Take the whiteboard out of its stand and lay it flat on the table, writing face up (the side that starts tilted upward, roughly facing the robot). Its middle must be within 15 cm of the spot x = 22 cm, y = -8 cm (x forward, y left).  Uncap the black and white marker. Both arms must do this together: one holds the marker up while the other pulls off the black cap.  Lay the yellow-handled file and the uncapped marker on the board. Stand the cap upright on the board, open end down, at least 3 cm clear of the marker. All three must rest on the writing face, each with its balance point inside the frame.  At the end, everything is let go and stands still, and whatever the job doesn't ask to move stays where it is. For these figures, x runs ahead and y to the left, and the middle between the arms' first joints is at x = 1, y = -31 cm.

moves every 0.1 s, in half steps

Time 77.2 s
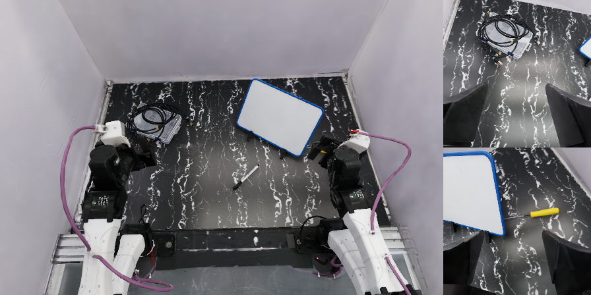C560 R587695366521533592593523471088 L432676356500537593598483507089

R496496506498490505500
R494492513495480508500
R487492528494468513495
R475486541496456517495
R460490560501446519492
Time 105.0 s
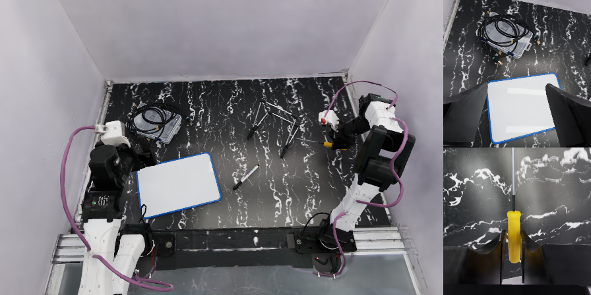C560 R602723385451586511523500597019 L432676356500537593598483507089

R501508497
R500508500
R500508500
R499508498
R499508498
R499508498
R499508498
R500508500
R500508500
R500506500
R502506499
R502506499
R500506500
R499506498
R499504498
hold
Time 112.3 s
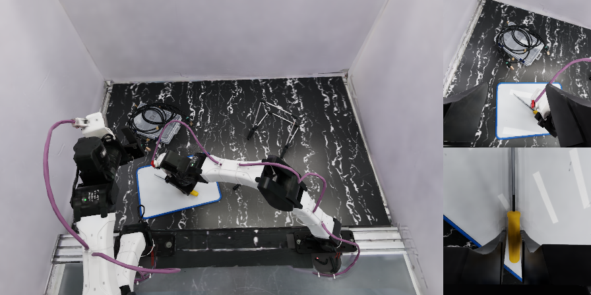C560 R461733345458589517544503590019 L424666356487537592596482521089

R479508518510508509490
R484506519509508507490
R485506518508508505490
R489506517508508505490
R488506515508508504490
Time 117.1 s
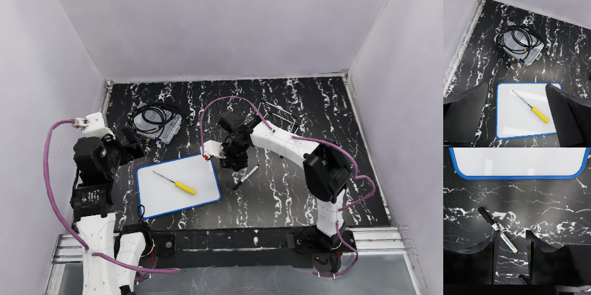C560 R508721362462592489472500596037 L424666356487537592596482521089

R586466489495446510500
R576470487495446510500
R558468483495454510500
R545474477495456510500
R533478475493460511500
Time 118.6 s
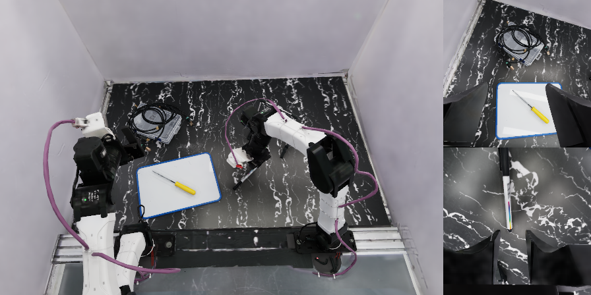C560 R525725366472593474430499571037 L424666356487537592596482521089

R505484475489496506500
R507482474489498504500
R507482474489500504500
R505482475489500504500
R501484480491500505500
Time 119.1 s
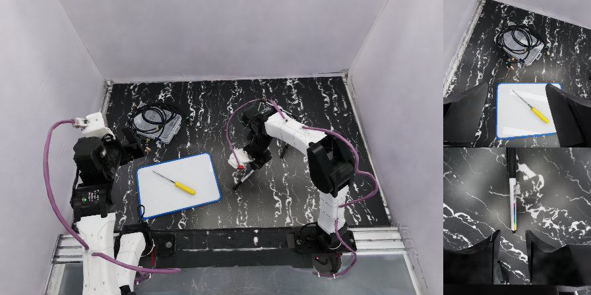C560 R526725364473592470429502570037 L424666356487537592596482521089

R500484487496500506500
R498486494
R497488499
R497488503
R498492505
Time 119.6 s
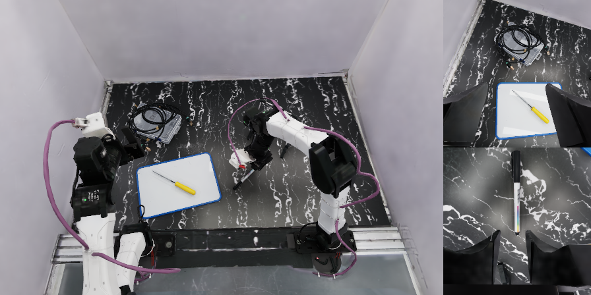C560 R526724362471590468429502570037 L424666356487537592596482521089

R500496504
hold
R500502504
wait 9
R493518498
R488536496
R484550491
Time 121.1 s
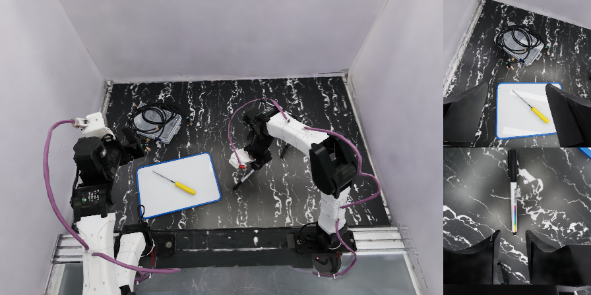C560 R525725363470590470429499570037 L424666356487537592596482521089

R482560485
R479560484
R478560481
R480556482
R483550483
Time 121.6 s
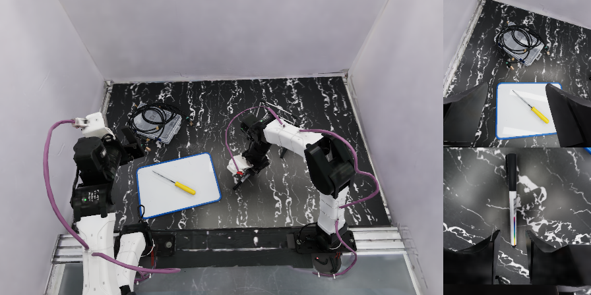C560 R523732362469591471429498570037 L424666356487537592596482521089

R488540485496500495500
R491530486496500495500
R495526487494500496500
R499524485493500494500
R498524484493500494500
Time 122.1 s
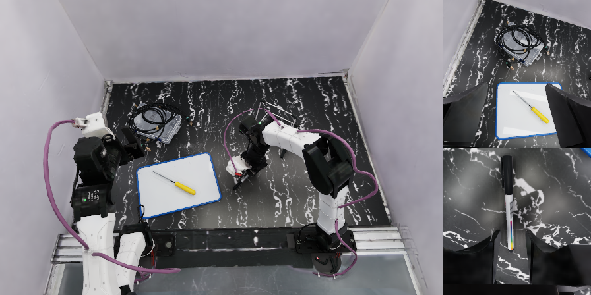C560 R522733362468591472429497570037 L424666356487537592596482521089

R500524483493500494500
R501522485493500494500
R500514489496502495500
R501504497499502498464
R501504497499502498464
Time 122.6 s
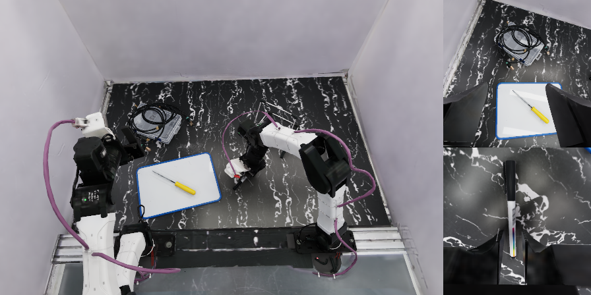C560 R522736360470591470429499570017 L424666356487537592596482521089

R501504497499500498476
R503502497499500498493
R503504497499500498493
R503504497499500498493
R503478497
R503454497
R503434497
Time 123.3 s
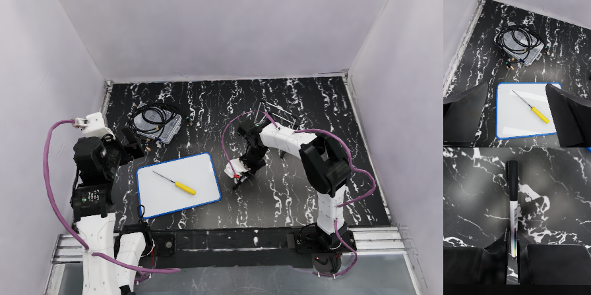C560 R522735360471590469429501571009 L424666356487537592596482521089

R500416500
R498424505
R499440503
R501452502505500502493
R498456505506498504493
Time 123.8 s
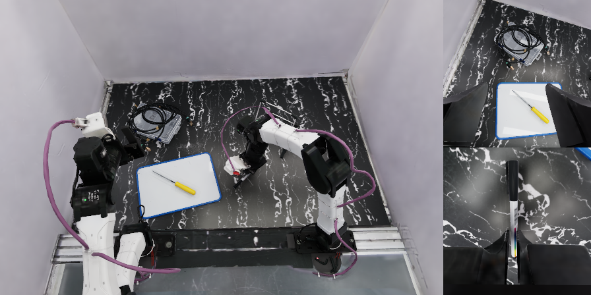C560 R523731359473590466429505571009 L424666356487537592596482521089

R495456508508498505493
R493458511509498507493
R493464511509498507493
R496472508507498506493
R500488504
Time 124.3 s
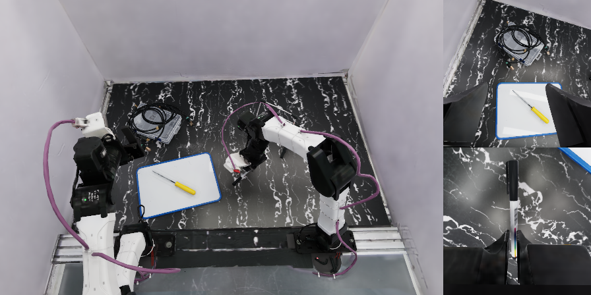C560 R522725360471591470429501571009 L424666356487537592596482521089

hold
R502506499
R501506502
R501506502
R501506502
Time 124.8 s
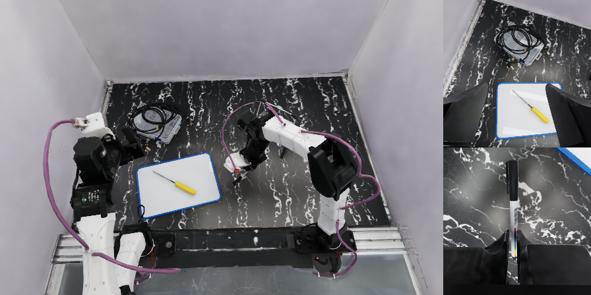C560 R522724360471591470429500570009 L424666356487537592596482521089

R500506500
R500506500
R500506500
R500506500
R499506498
R499506498
R499506498
R500506500
R500506500
R499506498
R499504498
R490492497497510510493 L504504500495508491494
R480478499494518519493 L511508500489514483494
R457464499492526531493 L523516500483522472488
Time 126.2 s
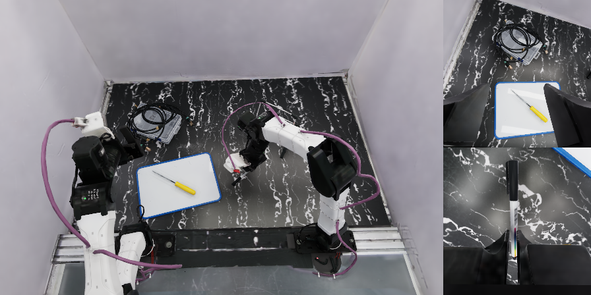C560 R521725359468589469430500571009 L424668356490539591596479520082

R436446500491532540493 L535520498481528466492
R419436505493536543493 L558524495482534462487
R407428507493536545493 L569526491482534458492
R398428506495534544493 L579530490482534458487
R393430506495532544493 L582538491480532456492
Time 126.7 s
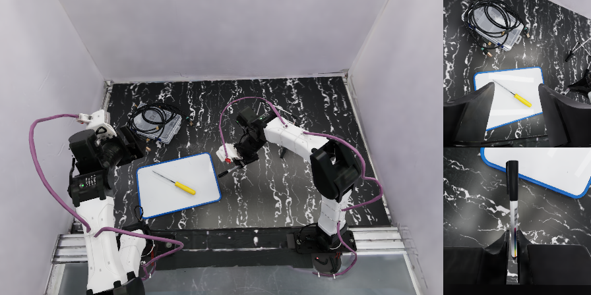C560 R509720361446580473446492584009 L432673358513548587592461508064

R389432499495530544493 L586548491478532457488
R387430499493530545493 L588558491475532456493
R388430503496530546493 L585556494476532458488
R396428507496530546493 L576542497481528460492
R411430507498524541493 L559526499487522466494
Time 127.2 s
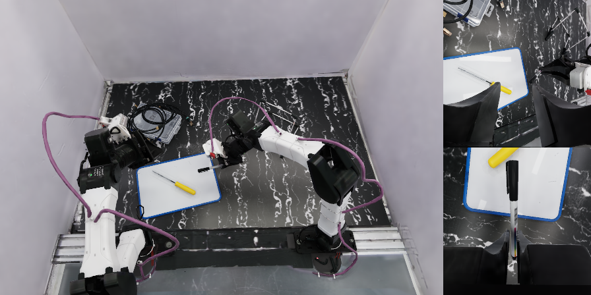C560 R493718360430569480463489592009 L445684357539554574581441500049

R424430509500522540493 L553518499491520469492
R433428510502520540493 L544514498492518473493
R441434507503518537493 L542514499491518476495
R446432505504516535493 L537510497494518479500
R452430507506512532493 L530506495496514482500
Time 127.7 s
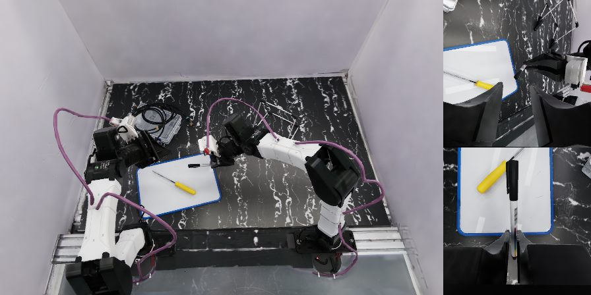C560 R485717361420559487476489596009 L452688359552553567573431499042

R460430506507510531493 L528506494496514482494
R464432507509510529493 L526506495494514483494
R468436506509512529493 L528508494493514481500
R467436504509512529493 L528510494491514482500
R472436506510510526493 L524506491494512485500
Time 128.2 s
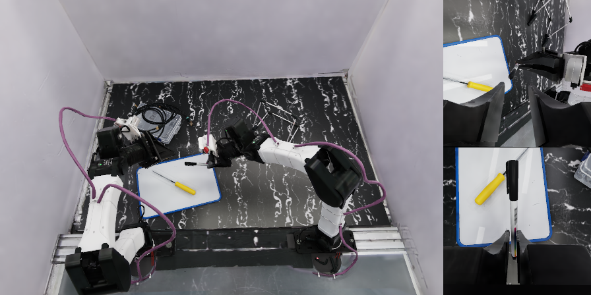C560 R482716361415553491483489598009 L455690359559551563567426498036

R476436509511508524493 L518500491496510489500
R478436510512506521493 L514498491497508493500
R480438510513504519493 L511498489498508494500
R484442508512504515493 L509498490498506494500
R486442507512504515493 L509498490498506494500
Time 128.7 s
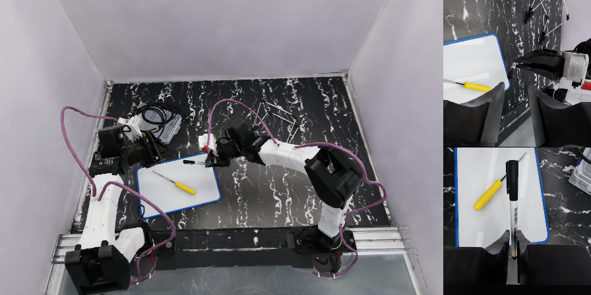C560 R481714361413549493485488598009 L456690359561550561565424496036

R488448507511502513493 L507498491498506494500
R489464506508502510493 L505500492
R495488504 L502502495
R499506503 L500504496
R500512500 L499506496
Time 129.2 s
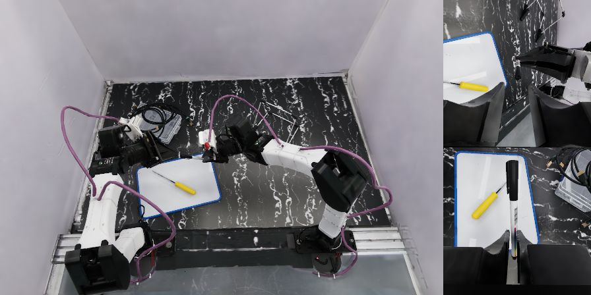C560 R479707362410543497487482598009 L457689358564548560563423495036

R500512500 L497506497
R500512500 L497506499
R502510499 L499504498
R502510499
R502510499
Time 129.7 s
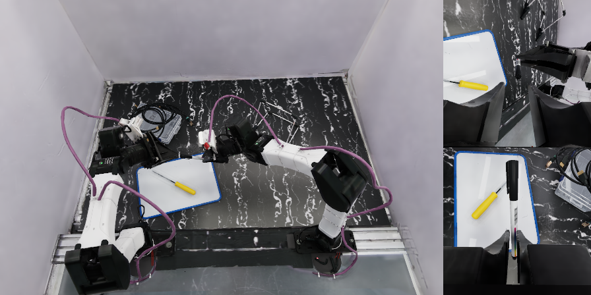C560 R479707362410544497488482598009 L457690358564549559563422496036

R500510500
R502510499
R502510499
R500508500
R502508499
R502506499
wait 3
L508508505
L519516512
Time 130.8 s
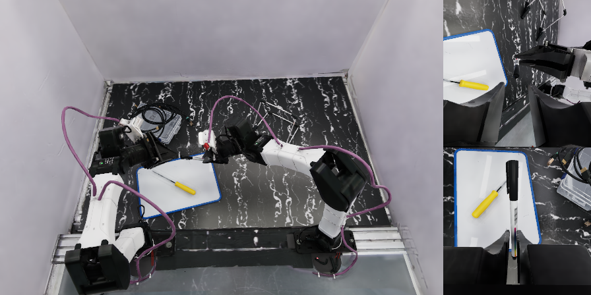C560 R479708362410544496487483598009 L457691358564549559563423496036

L530522517
L534518524
L530516529506494498493
L527514533506492498493
L524512530506492498492
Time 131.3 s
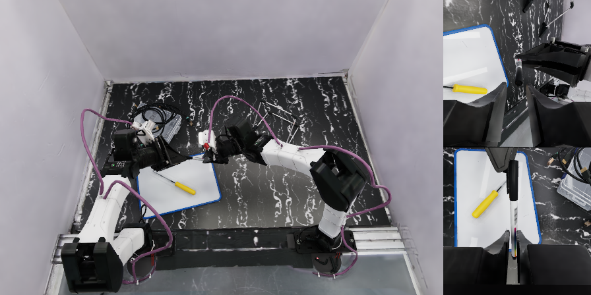C560 R479708362411544496487483598009 L464697358565551556564423495030

L524506530506492498500
L514498527506492498500
L506492523506492498500
L501490519506492498500
L499490515503494497500
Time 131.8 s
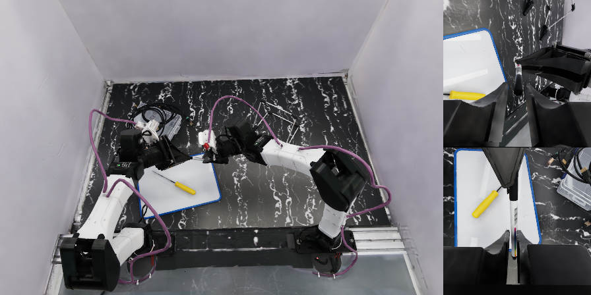C560 R479708362411544496487483598009 L466698360564550558564424495027

L500490513503494497500
L502490512503494497500
L502492510
L501494508
L501498504502500499473
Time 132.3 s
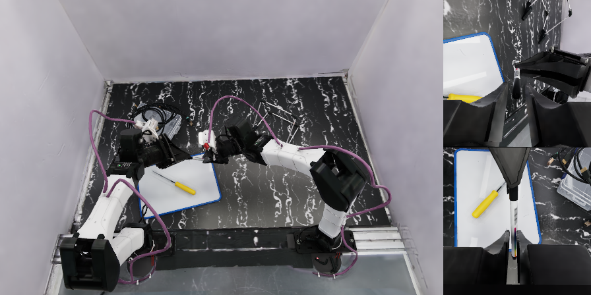C560 R479708362411544496487483598009 L466697362564549560563423496022

L501498502500500500473
L500500500500500500483
L500500500500502500491
L500500500500502500490
L502500499500502500490
L497496497
L492492496
L485488495
L482482492
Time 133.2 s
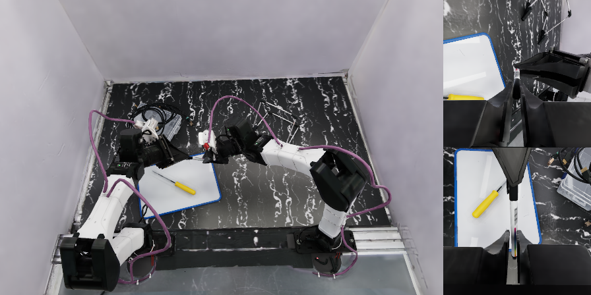C560 R479708362410544496487483598009 L466697361564549560563422496010

L471474490
L462466489
L453456488
R506506504 L448450487504500505490
R513514506497504493493 L448452487507498506490
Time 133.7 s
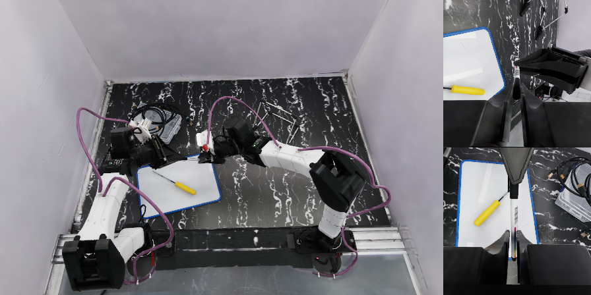C560 R475704360408538493484479596009 L462694359567549557560420497010

R522524507493506488493 L450452491507498508490
R529536509492510484493 L460462496509498507490
R534542511489512481493 L468468499510496509490
R533542509489510483493 L477476502509498507490
R515520501494504489493 L492480496507502506490
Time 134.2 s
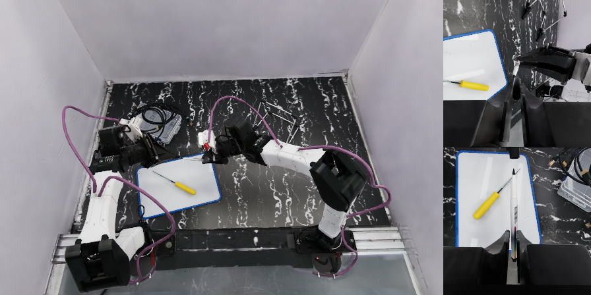C560 R479708361411545495487484598009 L456691359565549558562422497010

L494480496506502504490
R492490501 L494480496506500504490
R488484502507498506493 L495484498
R488484502507498506493 L495490498
R489484504507498506493 L497496499
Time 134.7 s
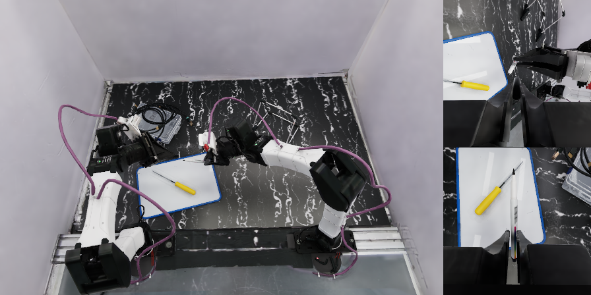C560 R480710361412547495487485598009 L456688358564549560563423495010

R491484505505498507493
R492484507505500507493
R493486505504500505493
R494490502
R496494500
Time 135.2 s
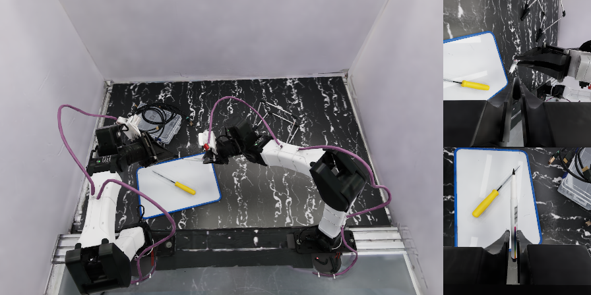C560 R479708362411545496487483598009 L456688358564549559564423495010

R498496501
hold
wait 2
R498494501495510493493 L495500498493498511490
R497492499491518486493 L489500493489496523490
R494500496485528478493 L479512482484494536490
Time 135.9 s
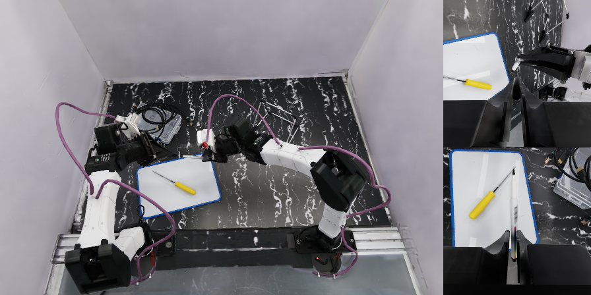C560 R478707363411546500491482598009 L454687359560553561568427497010

R495512487480536469493 L471530473478494544490
R496534482476540464493 L459558460473494548490
R499552485475544460493 L450574452471492549490
R502574489472548459493 L447582449473494548490
R502594489471550455493 L447584449475494548490
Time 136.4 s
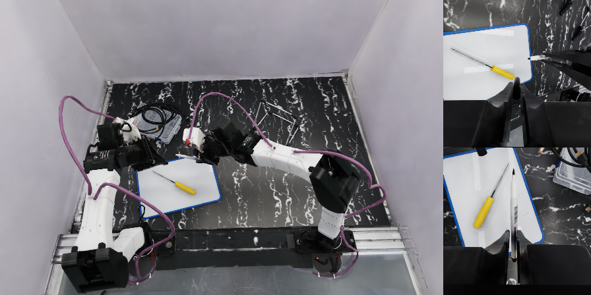C560 R473707361420558513508490599009 L447694354540573556584447508010

R506604487471550455493 L448590447476496545490
R506600487473550457493 L449598444476496543490
R508590488474550458493 L450602446475496541490
R510584492476550460493 L451600450477496543490
R514580493477546462493 L455598455478496544490
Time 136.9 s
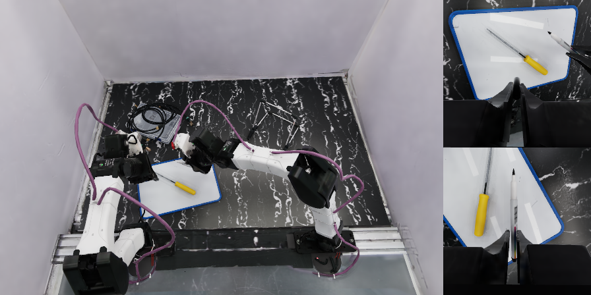C560 R470720360437575521531499595009 L438709346519586547594470517010

R520578490480540465493 L458594462478496544490
R526564488485530471493 L468568478485496535490
R526560488489522476493 L471562485489494534490
R524554489491514482493 L475560490490494529490
R516548492493510488493 L479560491489492528490
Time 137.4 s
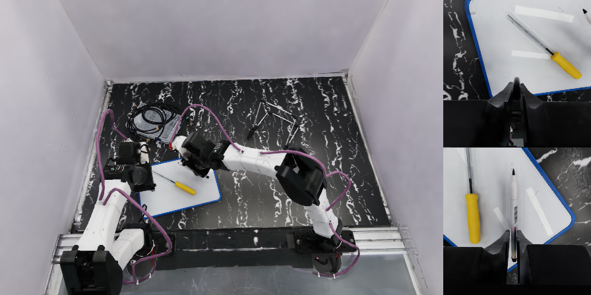C560 R471728360449583524544501590009 L434721341500592539598493517010

R514548491496508489493 L484558491491492521490
R514546491496506489493 L488548496495492515490
R512546491497506491493 L490544495497492510490
R514546491497504491493 L492538496498492507490
R514542491497504491493 L496532495498494505490
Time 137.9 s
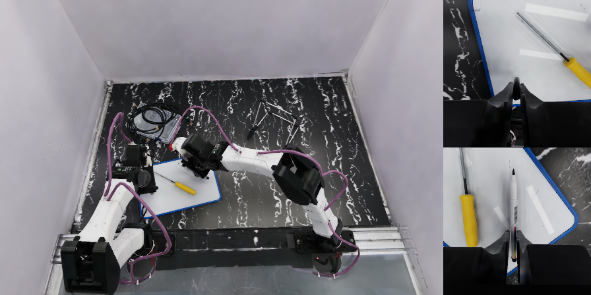C560 R471730360450583525545501589009 L432726342494592538598498519010

R515540490497504491493 L497532493497494503490
R517540487497504491493 L499534492495496504490
R517540487497504491493 L498538490495496504490
R517540487496504489493 L498538490494496502490
R517538487496504489493 L498530490496496501490
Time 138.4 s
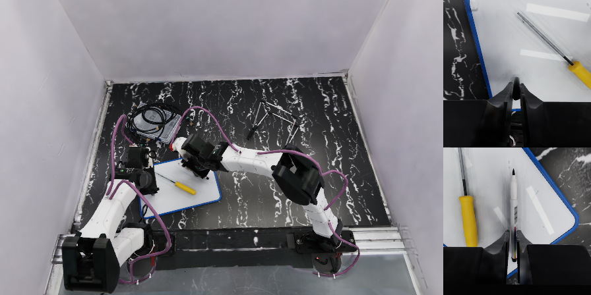C560 R471731360450583525546501589009 L432729342494592538598499519010

R517536487497502491493 L499524492496496501490
R515526490497502493493 L498520490496496501490
R509510495 L498520488494496502490
R504504499 L498520488494496502490
R506504498 L497520486494496502490
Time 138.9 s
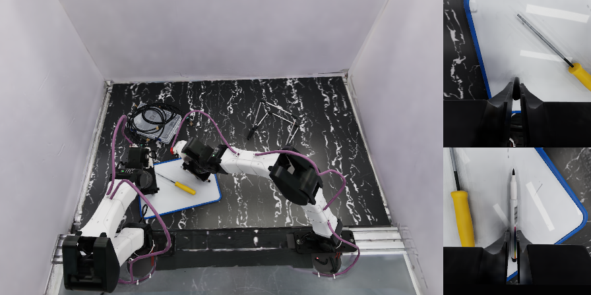C560 R473734359453585525547500588009 L432730342494592538598499519010

R504504499 L498518488494496502490
R504504499 L499510492
R504504499 L499510492
R504504499 L500508494
R504504499 L500508494
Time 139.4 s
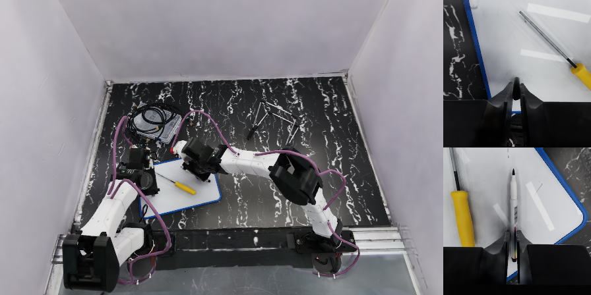C560 R473734359453585525547500588009 L432730341492592538598500521010

R504504499 L500510494
R504502499 L500508494
R504504499 L500508494
R504504499 L500508494
R504502499 L500508494
R504502499 L500508494
R504502499 L500508494
R504504499 L500508494
R504502499 L500508494
R504502499 L500508494
R504502499 L500508494
R504502499 L500508494
R504502499 L500508494
R504502499 L500508494
R504502499 L499506496
R504502499 L500506500
R504502499 L500506500
R504502499
R504502499
R504502499
R501502502 L501502502500500500514
R499500503 L501502502500500500505
L501502502500500500533
L501498502500500500525
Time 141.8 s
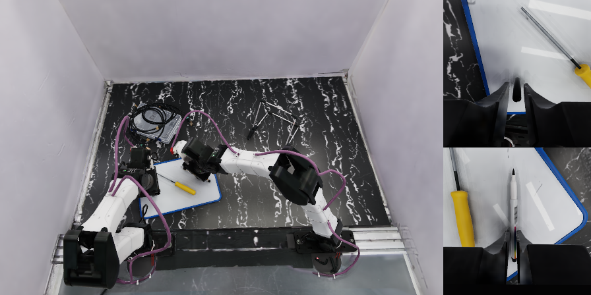C560 R473734359453585525547500588009 L432732341492593535598500521032

L500492506504500500521
L500492504
L500492504
L500494504
R497500503 L501496504
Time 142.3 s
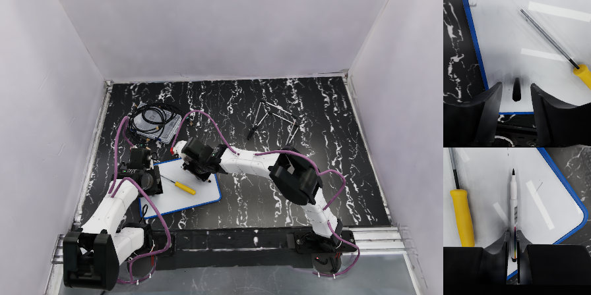C560 R473734359454585524547500588009 L432731341492593536598500521044

R495500504501500502523 L501486502
R496500501501500502523 L501476502
R496482501501500502521 L499458503
R497464503 L499442503
R497436503 L500420500
